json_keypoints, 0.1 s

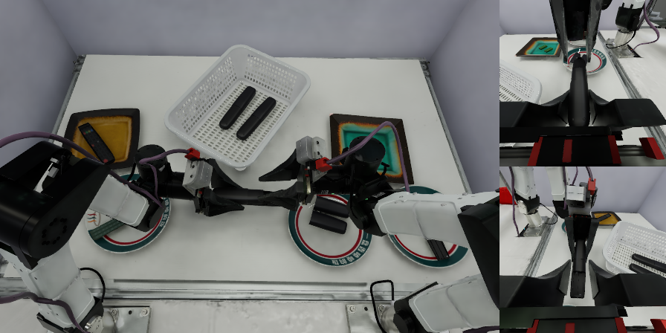R 249 -34 149, 3 100 -6, 100 -3 3, 36. L 253 20 90, -9 -99 -5, -100 9 1, 35. Camera 1 5 707, 47 -1 -88, -2 -100 1
{"right": {"points": [245.5, -153.9, 156.2, 221.2, -33.4, 147.7, 277.3, -35.0, 149.3]}, "left": {"points": [263.0, 139.0, 96.9, 225.0, 22.1, 90.6, 280.0, 17.3, 90.2]}}

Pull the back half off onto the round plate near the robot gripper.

{"right": {"points": [243.4, -151.6, 142.4, 223.5, -30.5, 131.9, 279.0, -34.2, 131.1]}, "left": {"points": [263.0, 139.1, 96.7, 242.6, 20.6, 90.3, 262.5, 18.8, 90.2]}}
